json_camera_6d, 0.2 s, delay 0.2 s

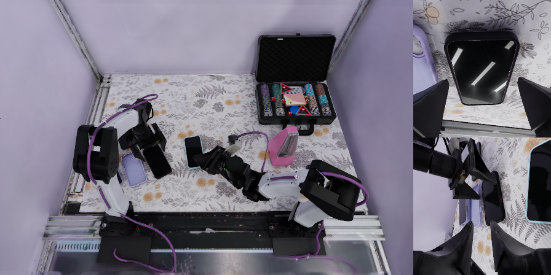R -29 73 912, -65 -52 55, 51 24 83, 22. L -225 64 1039, 3 50 87, 86 -46 23, 87. Camera 965, -1 -50 -87
{"right": {"position": [-0.029, 0.073, 0.912], "rotation": [0.563, -0.819, -0.110, 0.509, 0.239, 0.827], "gripper": 0.022}, "left": {"position": [-0.225, 0.064, 1.039], "rotation": [-0.516, -0.735, 0.440, 0.856, -0.462, 0.231], "gripper": 0.087}}

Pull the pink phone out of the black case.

{"right": {"position": [-0.029, 0.073, 0.912], "rotation": [0.563, -0.819, -0.110, 0.509, 0.239, 0.827], "gripper": 0.022}, "left": {"position": [-0.224, 0.074, 1.056], "rotation": [-0.515, -0.738, 0.436, 0.857, -0.463, 0.228], "gripper": 0.087}}
